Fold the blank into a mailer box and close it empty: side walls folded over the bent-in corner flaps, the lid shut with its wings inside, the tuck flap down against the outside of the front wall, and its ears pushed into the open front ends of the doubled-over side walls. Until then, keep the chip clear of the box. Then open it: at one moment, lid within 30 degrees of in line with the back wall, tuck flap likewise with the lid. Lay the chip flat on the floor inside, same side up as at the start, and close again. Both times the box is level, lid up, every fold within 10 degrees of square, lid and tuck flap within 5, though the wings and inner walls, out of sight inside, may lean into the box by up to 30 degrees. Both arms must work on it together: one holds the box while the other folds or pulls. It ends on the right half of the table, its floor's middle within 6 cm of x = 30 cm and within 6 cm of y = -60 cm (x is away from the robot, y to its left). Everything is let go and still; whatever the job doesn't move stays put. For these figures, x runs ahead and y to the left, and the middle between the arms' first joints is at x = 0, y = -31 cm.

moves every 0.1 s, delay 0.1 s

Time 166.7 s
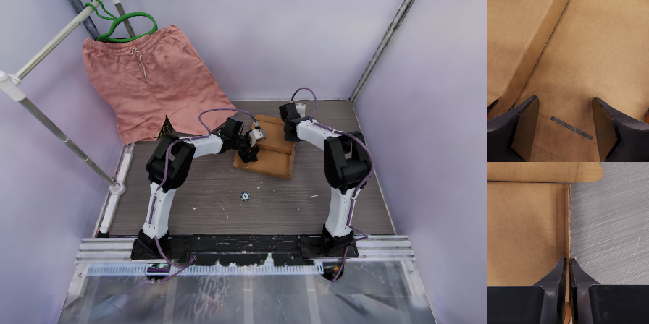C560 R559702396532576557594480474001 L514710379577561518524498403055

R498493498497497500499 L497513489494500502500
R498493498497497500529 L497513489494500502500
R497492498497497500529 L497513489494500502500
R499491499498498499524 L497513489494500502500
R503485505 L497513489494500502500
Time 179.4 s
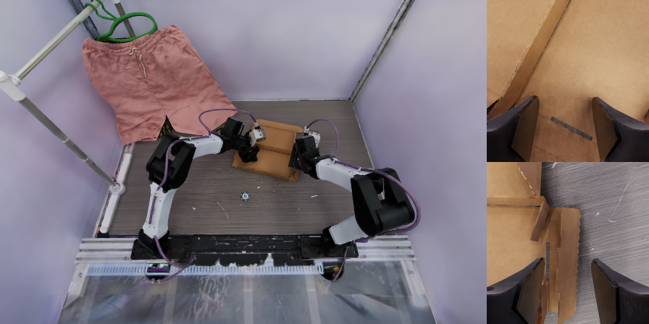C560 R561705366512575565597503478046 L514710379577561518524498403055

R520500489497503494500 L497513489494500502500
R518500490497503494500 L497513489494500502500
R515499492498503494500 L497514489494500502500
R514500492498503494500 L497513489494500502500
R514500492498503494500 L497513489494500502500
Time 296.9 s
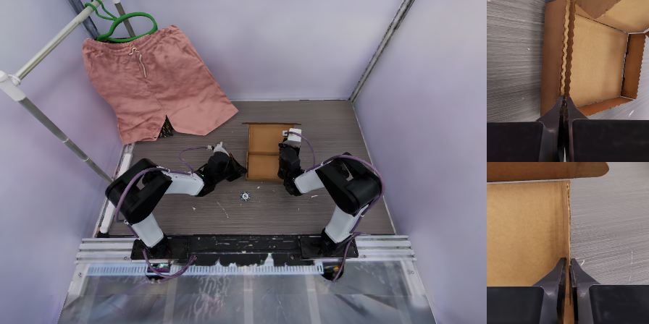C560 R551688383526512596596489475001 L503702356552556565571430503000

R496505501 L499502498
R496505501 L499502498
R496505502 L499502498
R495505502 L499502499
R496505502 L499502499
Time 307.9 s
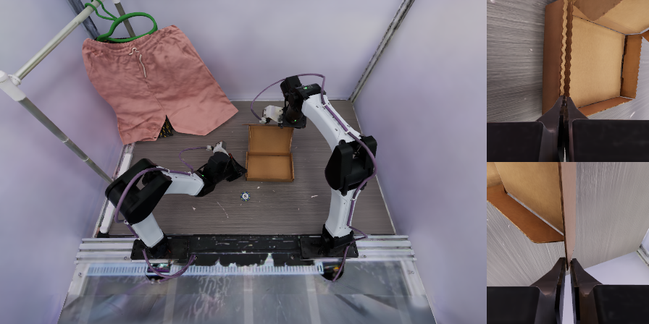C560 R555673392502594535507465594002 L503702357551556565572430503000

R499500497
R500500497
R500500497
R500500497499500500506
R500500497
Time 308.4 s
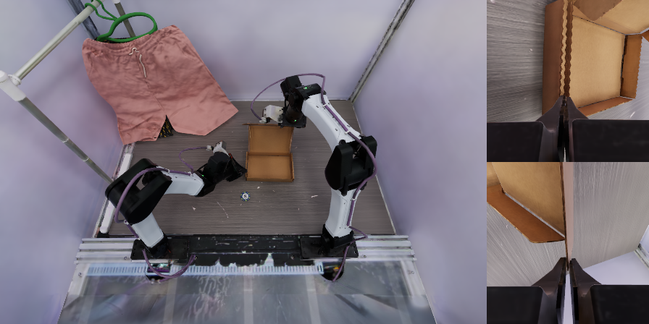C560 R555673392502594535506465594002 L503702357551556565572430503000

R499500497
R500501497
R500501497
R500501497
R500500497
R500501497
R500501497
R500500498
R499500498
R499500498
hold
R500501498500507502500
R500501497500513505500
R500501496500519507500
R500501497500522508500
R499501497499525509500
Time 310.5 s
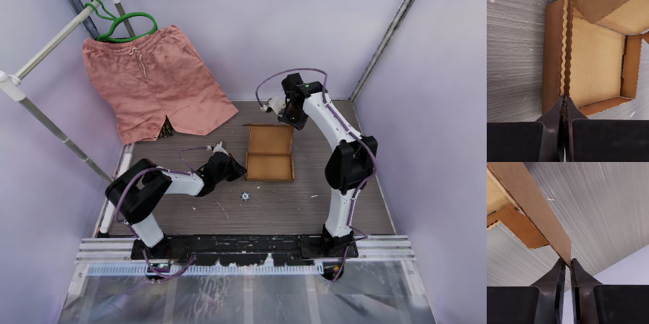C560 R555673389503594535547468582004 L503702357551556565572430503000

R498504504500526510500
R497503504500522509500
R498503504500519508500
R497503505500518507500
R497503505500518507500
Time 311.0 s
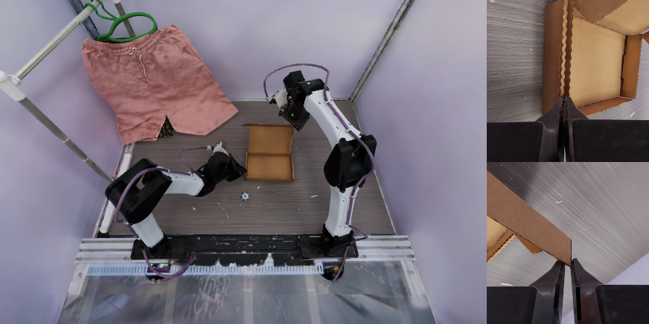C560 R555673388504594534569473567005 L503702357551556565572430503000

R497503506500517507500
R497503506501517507500
R497503506501517507500
R496502507501521509500
R495501510503524509506
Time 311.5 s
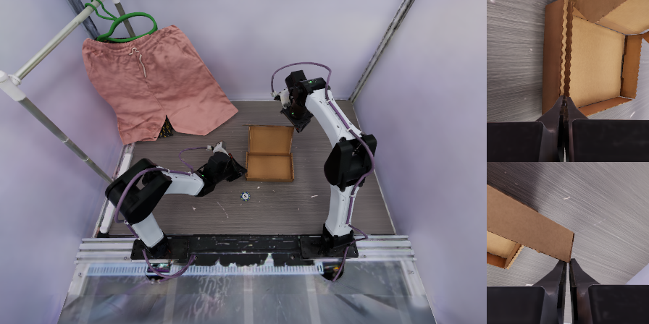C560 R555674386505595531583479552001 L503702357551556565572430503000

R495500511503526510500
R495499512504528511500
R495499512504527511500
R496499512504526510500
R496498513504524509500
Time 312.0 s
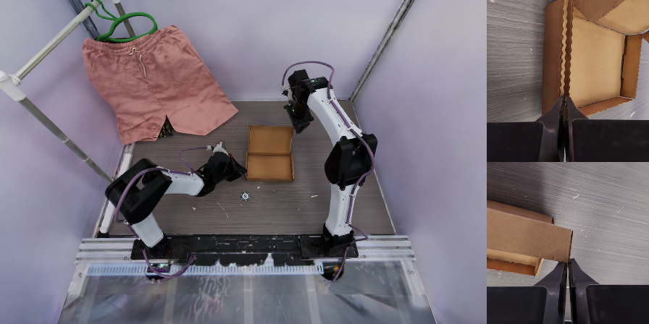C560 R554675386504595530597489523000 L503702357551556565572430503000

R497498513504523508500
R497497516505520507500
R498496519507518506500
R498493518512511504500
R499490517517506502500
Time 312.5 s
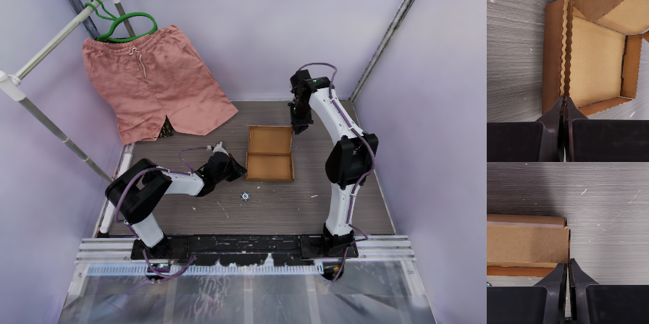C560 R553676385504596528600496500000 L503702357551556565572430503000

R500489512519502501500
R500479511523501500500
R499470515527501500500
R498469516528500500500
R497473516527500499500
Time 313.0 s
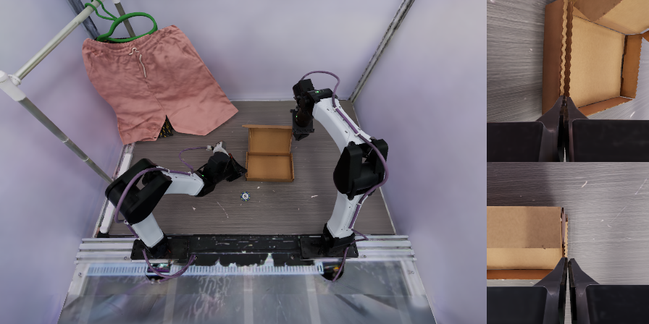C560 R554678379503593536600498497000 L503702357551556565572430503000

R497476516526500498500
R498478520523501498500
R498478520521501498500
R499478521520501498500
R500480516518501498500
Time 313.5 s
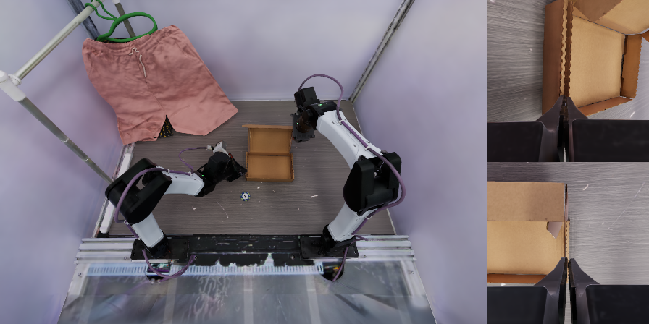C560 R554677377503588547600498498000 L503702357551556565572430503000

R499479514518501498500
R499478517517501498500
R499478518515501498500
R500480518512501498500
R500482518511501498500
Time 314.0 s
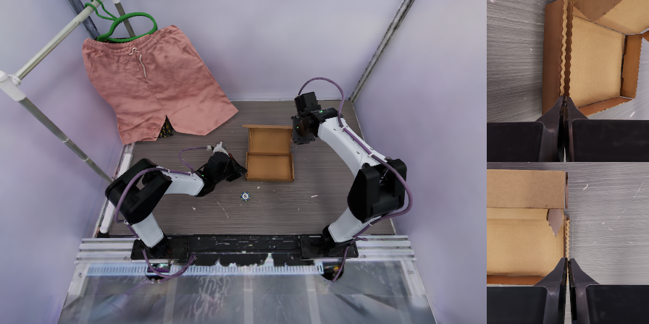C560 R554677375503586550600498498000 L503702357551556565572430503000

R500482517511501498500
R500482517511501498500
R500482517511501498500
R500482517511501498500
R500482517511500498500
R500483517511500498500
R500484515509500499500
R500488511507500499500
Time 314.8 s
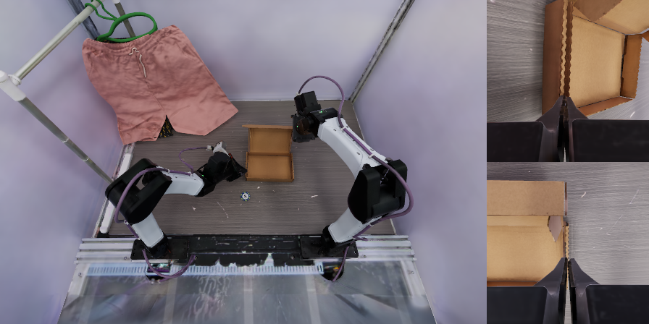C560 R554675377504583556600497496000 L503702357551556565572430503000

R500493507503499499500
R499496504
R499497502
R499497502
R499498501
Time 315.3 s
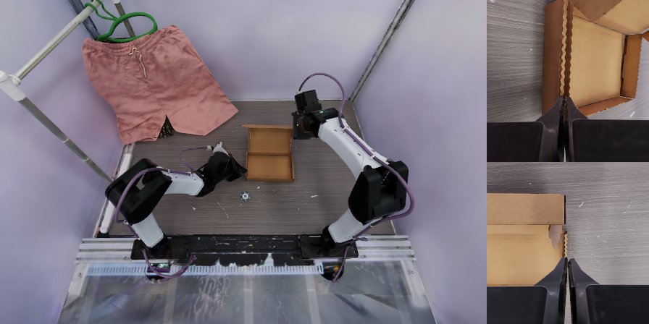C560 R554673379505581559600496497000 L503702357551556565572430503000

hold
R499502499
R499502499
R499503499
R499503498
R500505497
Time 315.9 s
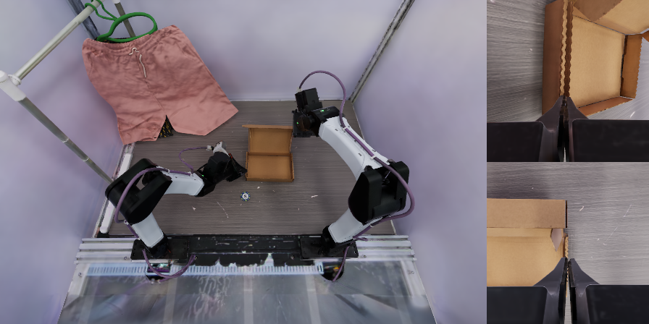C560 R554672380505580560600496497000 L503702357551556565572430503000

R500505497
R500505497
R500504498
R500504498
R500504498
R499503499
R499503499
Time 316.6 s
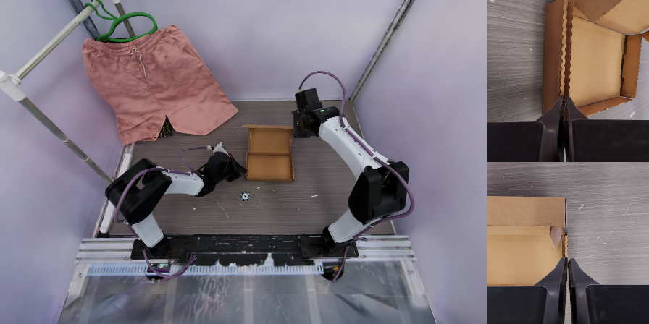C560 R554672379505581559600496497000 L503702357551556565572430503000

R499503500
R499503500
hold
hold
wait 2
R492499501503505506536
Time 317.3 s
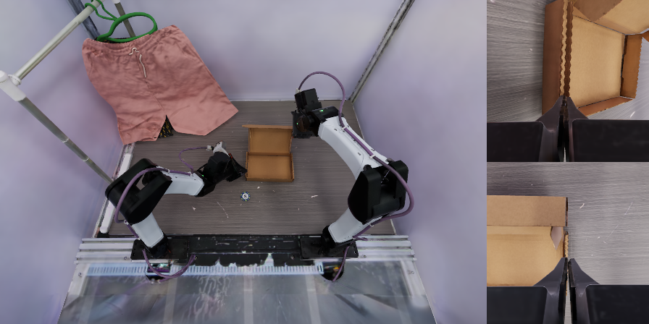C560 R554673379505581558600496497000 L503702357551556565572430503000

R484498502506510513536
R477498503508514518526
R474496505511516522500
R473489507513518524500
R473483509516519525500
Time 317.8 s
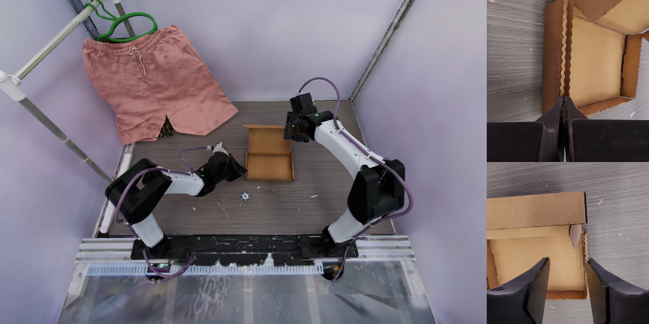C560 R546677379500580560598511485035 L503702357551556565572430503000

R472479511517520526500
R473479512517520526500
R475481512516520525500
R478482511516520524500
R480482510516520524500
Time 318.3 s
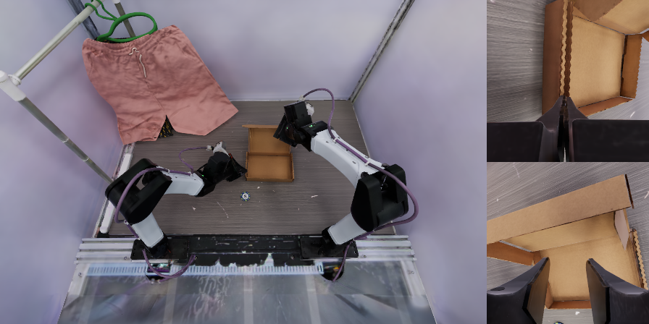C560 R535676380493572569587539469035 L503702357551556565572430503000

R481481510516520524500
R481479511516521524500
R481478512516521524500
R481479511516521524500
R483480510516521523500
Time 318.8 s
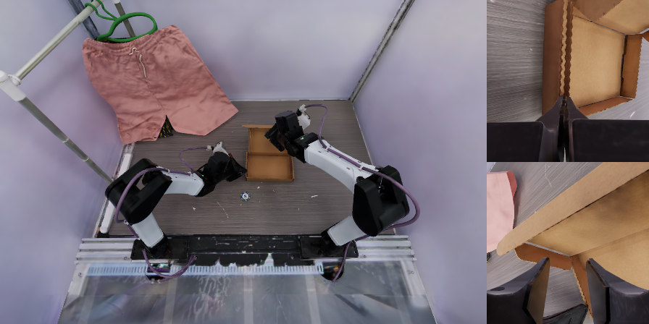C560 R525675380490562578568561460035 L503702357551556565572430503000

R484481509516521523500
R484482509515521524500
R485484510515522524500
R485487510514522524500
R486492509513522523500
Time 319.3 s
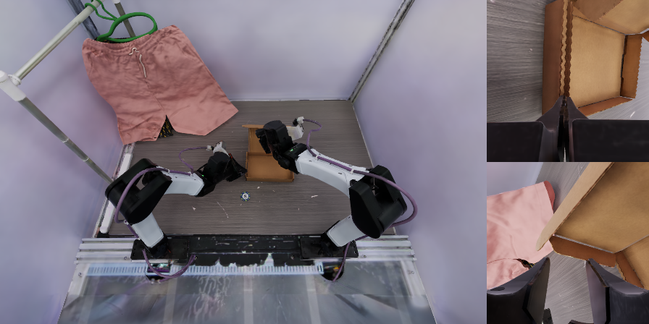C560 R514672381492549587542581458035 L503702357551556565572430503000

R487495508512521522500
R488495507512521522500
R490494507511521521500
R496494506510518517500
R499494506508515514500
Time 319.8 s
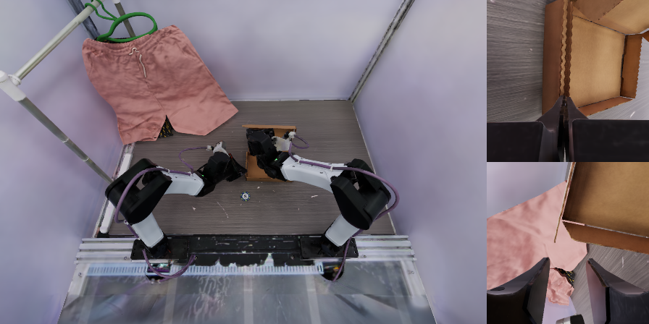C560 R505674381498541591516590460035 L503702357551556565572430503000

R500491507508513512500
R500492506507511510500
R498493505507509508500
R497491505506509508500
R498489505506508507500
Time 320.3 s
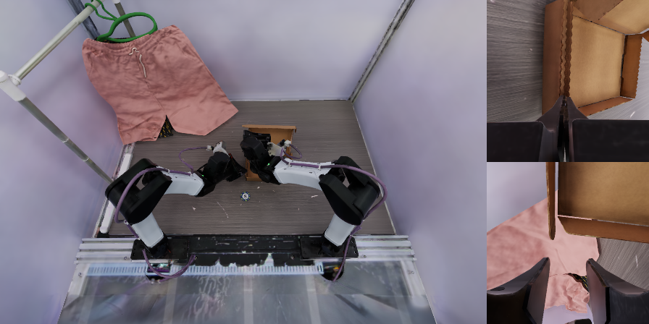C560 R502675381501537593505593462035 L503702357551556565572430503000

R499490505505506504500
R500489505504503502500
R501488506504503501500
R502488506504503501500
R502488506504503501500
R502488506504503501500
R502489505504503501500
R502488506504503501500
R502489505504503501500
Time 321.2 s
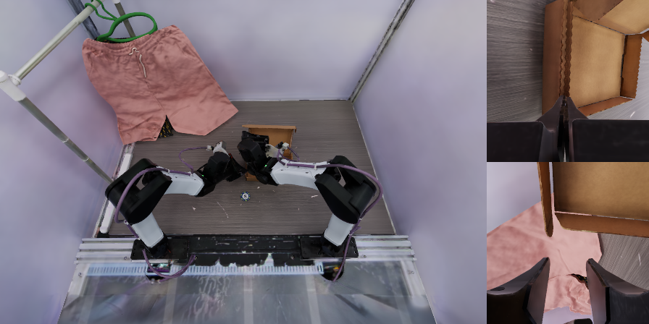C560 R501675381503536593502593464035 L503702357551556565572430503000

R502492504503502501500
R502497502
hold
hold
R501502500
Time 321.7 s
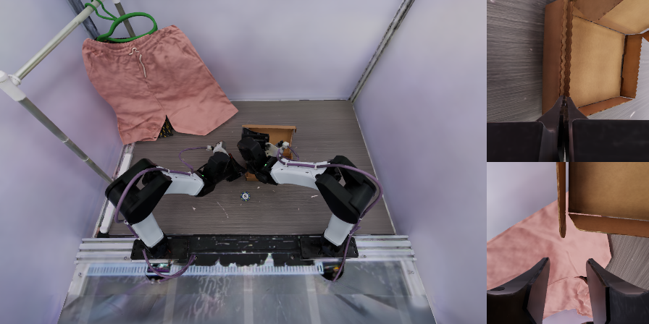C560 R501672382504533594500594467035 L503702357551556565572430503000

R501503500
R501502500
R501502500
R501502500
R500502499
R500502499
R500502499
R501502500
R500502499
R500502499
R500502499
R500502499
R500502499
R501507499493498497495
R502512499487497494495
R501509501484496493492
R501501505484497495492
R501496507486498497492
